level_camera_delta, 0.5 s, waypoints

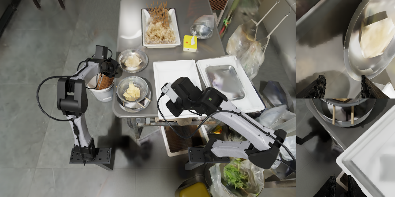R 95 715 346, -42 84 35, 64 -1 77, 15. L -184 861 655, 36 80 48, 44 -60 67, 39. Camera 952, 0 88 47, 100 0 0

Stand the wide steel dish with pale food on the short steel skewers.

R500500500500500500501 L525560540511500498499
